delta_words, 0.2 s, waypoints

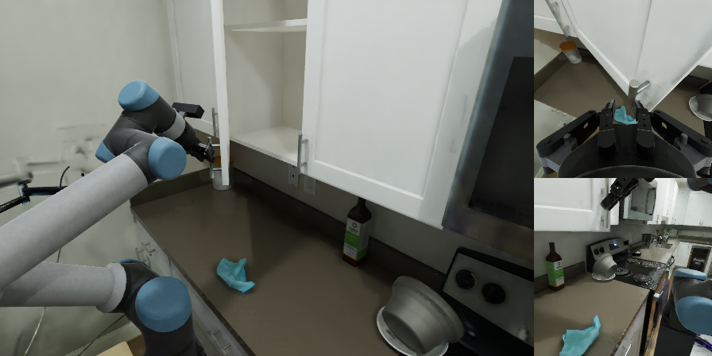R -182 303 850, 36 71 61, 87 -1 -50, 33. Camera 828, 0 40 92, 100 0 0

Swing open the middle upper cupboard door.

R left 48 down 1 away 1 tipaway 3 cw 3 tipright 1 close 1
